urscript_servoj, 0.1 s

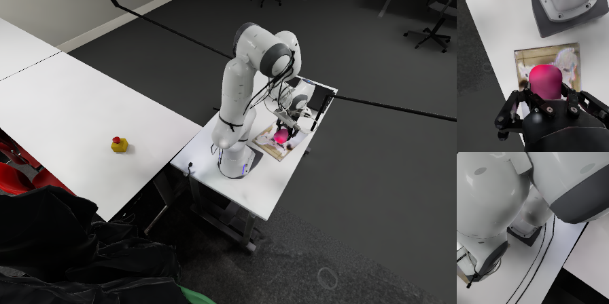R joints -91 -2 -114 -155 -7 141 0, -144 -303 66, 7 24 -97, 94 -34 -2, 71. Camera -336 568 1052, 32 -50 -81, -84 -54 0
servoj([-1.5900, -0.0283, -1.9899, -2.7051, -0.1226, 2.4596, 0.0056])
rq_move(48)

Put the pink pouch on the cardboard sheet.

servoj([-1.5237, -0.2004, -2.0698, -2.6747, -0.3411, 2.4779, 0.2073])
rq_move(165)
